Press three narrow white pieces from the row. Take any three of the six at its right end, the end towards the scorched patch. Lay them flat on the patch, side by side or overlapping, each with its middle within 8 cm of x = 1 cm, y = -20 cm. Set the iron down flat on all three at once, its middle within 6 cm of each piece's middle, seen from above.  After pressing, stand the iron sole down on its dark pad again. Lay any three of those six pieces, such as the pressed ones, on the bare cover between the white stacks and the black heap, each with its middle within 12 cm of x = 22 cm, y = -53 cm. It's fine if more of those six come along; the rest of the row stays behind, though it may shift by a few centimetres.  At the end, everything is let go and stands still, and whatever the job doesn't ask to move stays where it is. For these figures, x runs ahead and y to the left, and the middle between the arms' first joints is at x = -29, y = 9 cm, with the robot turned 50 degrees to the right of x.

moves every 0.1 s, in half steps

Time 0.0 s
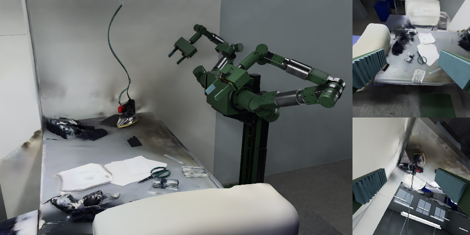C520 R493599818429565474563541434086e605588881 L535595584426562473465498593086e655581564

L498512503501502496488
R500496500 L495520504500502493488
R500496500 L488546511500504481495
L482566519500508471500
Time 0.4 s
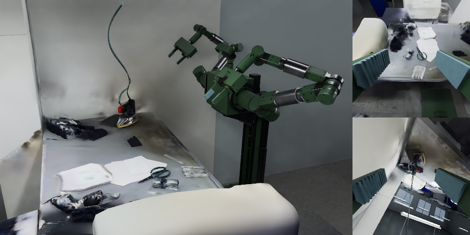C520 R493599818429565474563541434086e605588881 L534601586430567475467500594075e654578565

L478588526500512464500
L473604530500512460500
L472608532500512457500
L472610532500514457500
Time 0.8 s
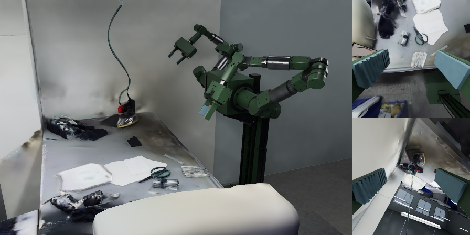C520 R493599818429565474563541434086e605588881 L528625594453587482480509598075e636561572

L472610532500514457500e373440522
L472612532500514457500
L472610532500514457500
L472612532499514454500
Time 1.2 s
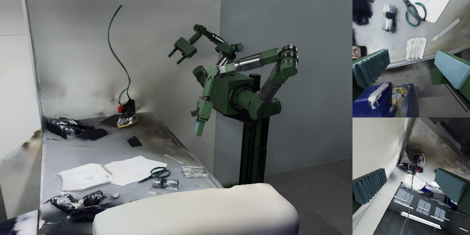C520 R493599818429565474563541434086e605588881 L522649602482597487495513599075e606551577

L473610526499512461500
L476616522499512466500
L482602512499506480500
L487588506
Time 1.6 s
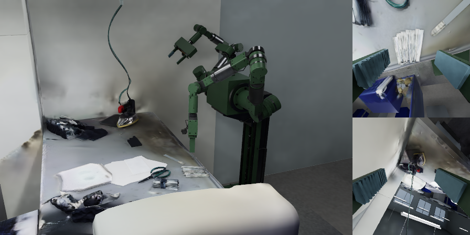C520 R493599818429565474563541434086e605588881 L517671607499599488504512599075e579553581

L490556501
L494532498
L495514497
L496502495
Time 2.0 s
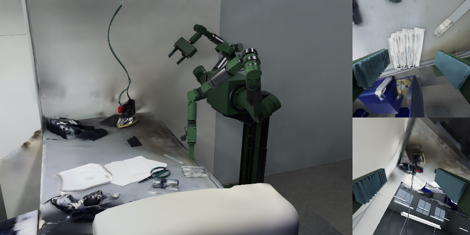C520 R493599818429565474563541434086e605588881 L517678607500599488504512599075e573555582

L498498496
L498498496
L498498496
L498498496
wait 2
L501512498500500500483
L506526499500500500483
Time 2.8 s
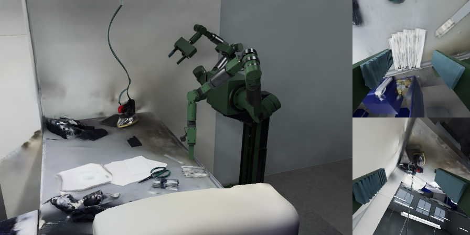C520 R493599818429565474563541434086e605588881 L516678606499599487504513599064e573555582

L510552499500500500494
L514570497
L513562499
L504544501
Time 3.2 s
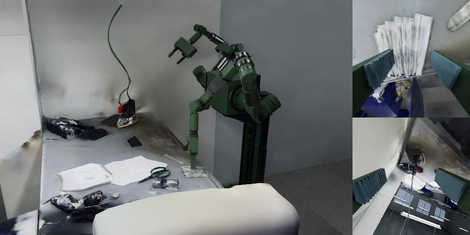C520 R493599818429565474563541434086e605588881 L519690606500599487504513599059e567559582

L503528499
L500516500
L500508500
L500506500
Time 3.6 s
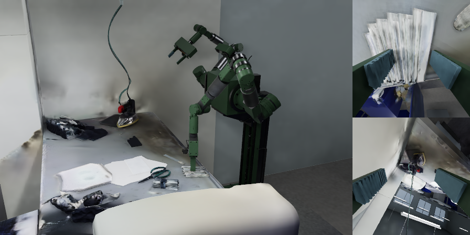C520 R493599818429565474563541434086e605588881 L519695606499599487504513599059e563560582

L500504500500500500485
L500502500500500500485
L500502500500498500480
L500502500500498500484
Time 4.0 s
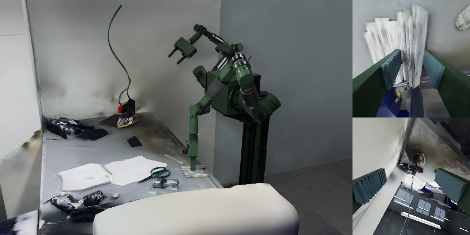C520 R493599818429565474563541434086e605588881 L519695606499599487503513599035e563561582

L500502500500500500480
L500502500500500500483
L500502500500500500474
L500502500500500500481
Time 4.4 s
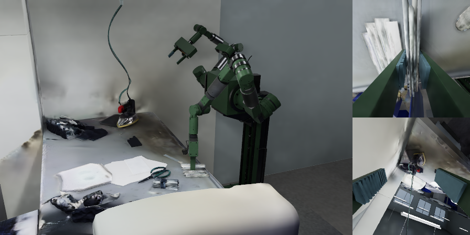C520 R493599818429565474563541434086e605588881 L519696606499599487503513599017e563561582

L500502500500500500484
L500500500500500500484
L500500500500500500484
L500492500
L500484500
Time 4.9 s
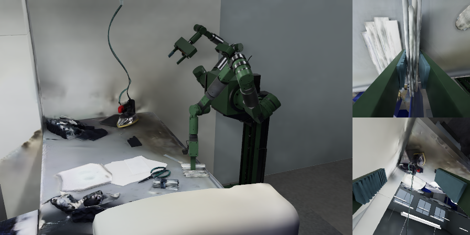C520 R493599818429565474563541434086e605588881 L519695606500599487503513599017e563561582

L500468500
L500454500
L500464500
L498476499
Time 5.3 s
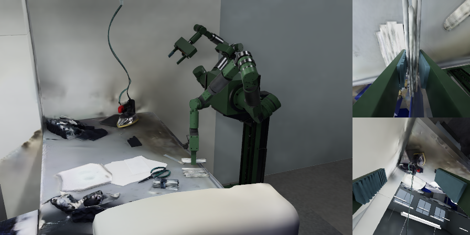C520 R493599818429565474563541434086e605588881 L520688606500599487503513599016e568558582

L498488499
hold
hold
hold
L492500512503500499490
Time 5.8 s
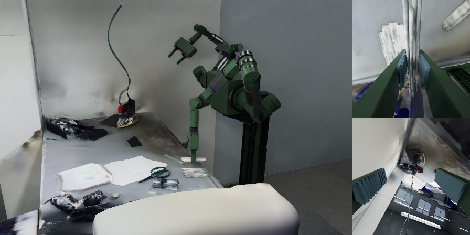C520 R493599818429565474563541434086e605588881 L519687607500599488503512599016e569558581

L487500523506500499490
L475498546512500501490
Re512496486 L462498568517500499490
Re514496486 L450500590523500498490
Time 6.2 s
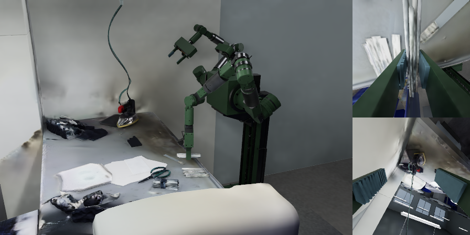C520 R493599818429565474563542434086e606588880 L514686616500600496503504600016e565560582

L444500602524500499490
L441498607526500500490
L444500607527500499490
L442500606527500499490
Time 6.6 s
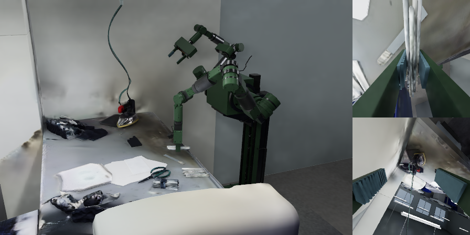C520 R493599818429565474562542434086e607588879 L499685641500598518503482598016e553568584

L440500609527500499490
L443500608527500496490
L444500607526502498490
L448508593522500500490
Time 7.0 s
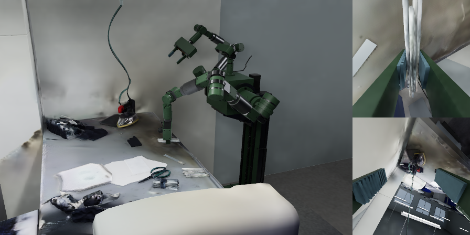C520 R493599818429565474562542434086e607587879 L486685664501593536503464593016e541579587

L458520578518500498490
R496504495507496500486 L474532550511500498490
R489508491513494499486 L490538522
R478518478528488497495 L497532508
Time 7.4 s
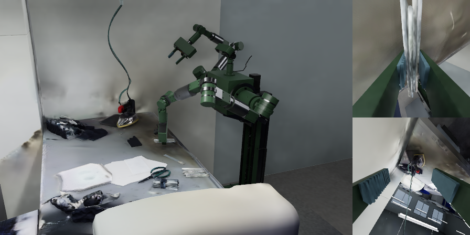C520 R491600817430568476565546440074e604583878 L482691673502590543503457590016e533586591

R470526469542482499500 L501526503
R462532460554476498500 L502512501500500500514
R455538456564472497500 L502500501500500500511
R453542455565472495500 L499496497484500502521
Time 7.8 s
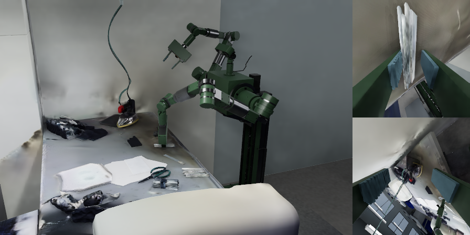C520 R483607808434575494574563477074e593561867 L481693673501591540502460591033e532586594

R453540455563472496500 L498498492470500502514
R453538455563472496500e419398401 L499500494460502502514
R453538455564472497500e420408385 L501504503456502502510
R457538457559470494500 L501508513458502501500
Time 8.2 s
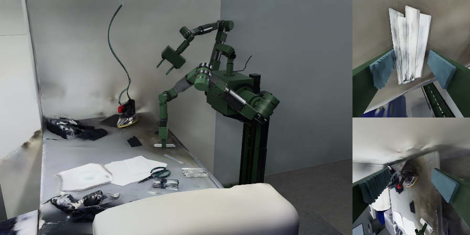C520 R474614800435574513575563518074e579542849 L482694673501599517503483599052e530575612

R462534460553470489500 L501508520463502502500
R459534456553464485500 L501502527480502501500
R458536458555462481500 L501498532
R458536458554462480500 L501498532
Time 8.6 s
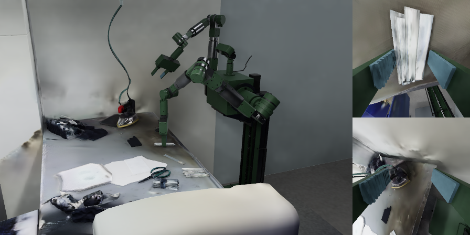C520 R465621791437573526570539560074e560532829 L482694677500600501504499600052e529572630

R458536458554460480500 L501496532
R457536457556460480500 L502498533
R458538458554462480500 L502500533
R458538455554460480500 L501500534
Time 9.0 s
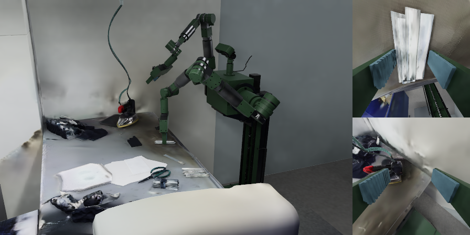C520 R456628782438569537549498587074e541529810 L482694684500600501504499600052e528572635

R458536455554460480500 L500500533
R458536455550458478500 L501488524e495508504
R458536458548456474500 L502476516e500502493
R459536456545456475500 L502470508500500500534
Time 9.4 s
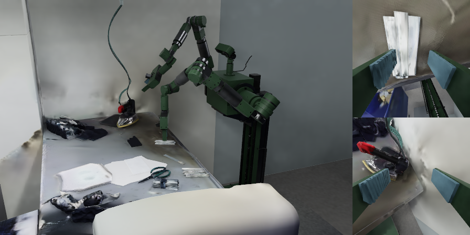C520 R445636772436564542511453588074e523534795 L482691690500600500504500600060e528572637

R459536456544456474500 L500468500500500500534
R458536458545454472500 L499454490501500510518
R459538456544454474500 L499440480500500519500
R459536456544456474500 L499442466500500536500
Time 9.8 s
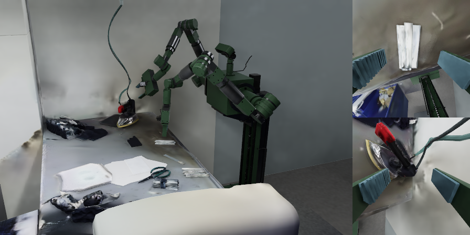C520 R437642763434563541475431568074e511539788 L482682688494600500504500600086e533566635

R459536456545454472500 L501448455502498552500
R463534461538460475500 L501460458502500547500
R467528466532466480500 L500474467499502538500
R478518478522478488500 L500496474500502519500
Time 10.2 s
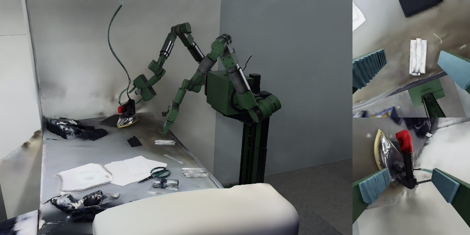C520 R429649755434564539444423530074e500546783 L483674679460592502503499600086e555546643

R487512487513486492500 L500512478e504496508
R496506495506494494500e482508505 L501512488
Re489504505 L502504497
hold
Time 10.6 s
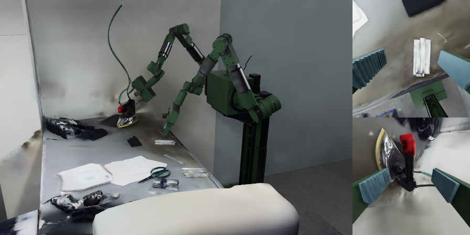C520 R428650753434564539440424524074e497548782 L482676677459591502504500600086e556545644

hold
hold
R491508506 L504498491
R484516513 L508496481
R470536528500502500500 L517490456
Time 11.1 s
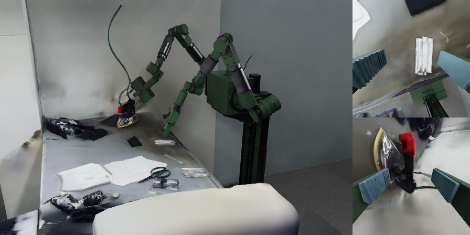C520 R425653755434564539441424525074e495549783 L484675674460591502503499600086e557544641

R456554541500504500500 L523482436
R454558541 L532476416500502500500
R451554537 L538472403
R461542527 L538472398
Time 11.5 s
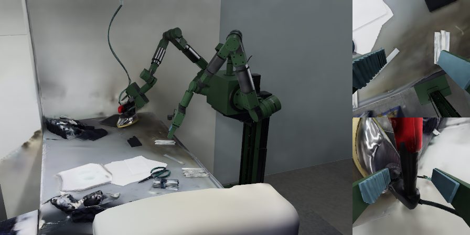C520 R415664763435564540441423525074e486555783 L491671655460592502505500600086e566540626

R468534522 L539472397500502500500
R478524515 L530474414
R483518511 L526480428
R491508506500502500477 L519486450
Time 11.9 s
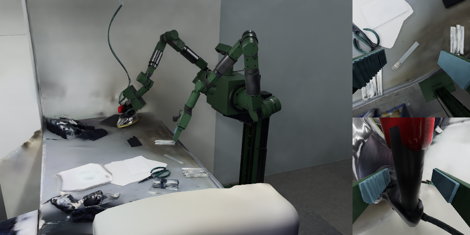C520 R411669766435564540441424526067e482558784 L498666638460592502506500600086e577540608

R499502502500502500477 L512490472502500501500
R500500500500500500460 L503496488
R500500500500500500460
R497498501502500501460
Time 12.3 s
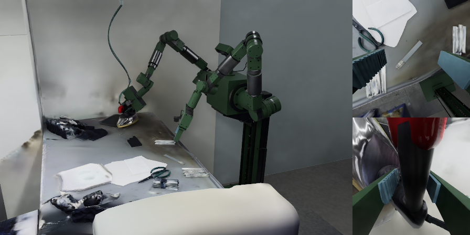C520 R412670766436565540440425527044e482558784 L498665635460591503506499600086e580540604

R497498501502500501460
R499498502500500500460
R499492502
R498488499
R499476502
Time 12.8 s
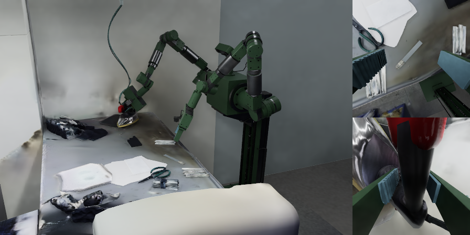C520 R412669765436566540440425527044e482558784 L498665635460591503506499600086e580540604

R499464502
R499460502
R499460502
R497470501
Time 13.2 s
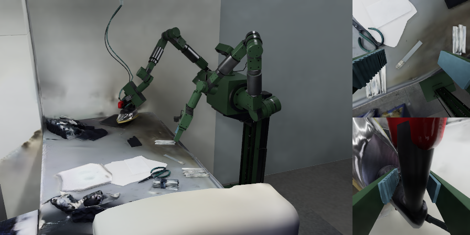C520 R412662765436566540440425527044e485554787 L498665635460591503506499600086e580540604

R497480501
R499490502
R499496502
hold
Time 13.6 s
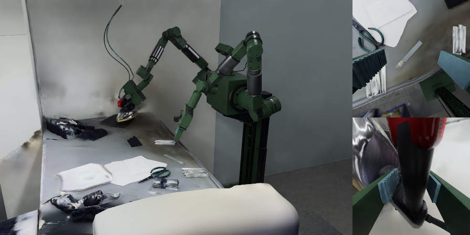C520 R412660765436566540440425527044e486553788 L498665635460591503506499600086e580540604

hold
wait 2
R506498494502496501490
R512498486
R524498468500492500490
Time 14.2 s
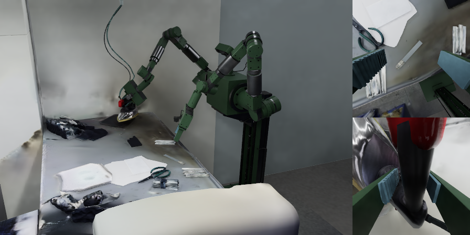C520 R413660764435565539440424525044e487553787 L498665635460591503506499600086e580540604

R535500454500488500490
R553500434500482500490
R563498422500478500490
R570498416500476500490
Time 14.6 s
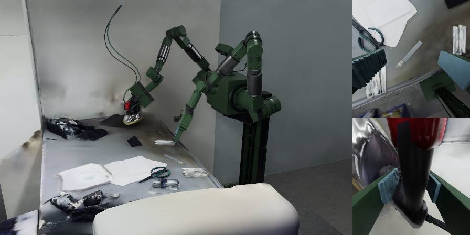C520 R425660749430565530437425517044e494551781 L498665635460591503506499600086e580540604

R571498410499476502490
R572498409500476500490
R575498408500476500490
R573500411500476500490
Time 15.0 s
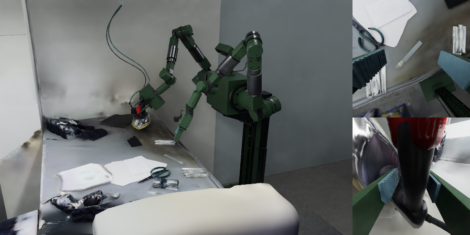C520 R439660732426565518435425507044e502549773 L498665635460591503506499600086e580540604

R574500410502476501490e517508471
R574498410502476501490e509512472
R577500409500476500490
R577500409500474500490
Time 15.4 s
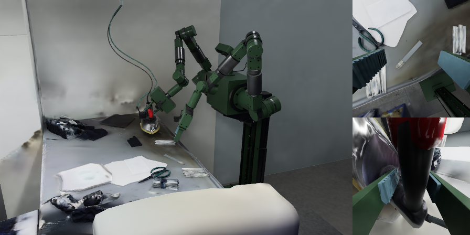C520 R455659713424565505435424495044e506551766 L498665635460591503506499600086e580540604

R575500408500474500490
R572500413500476500490e504520469
R570500416500478500490e494524470
R559508429500480500490
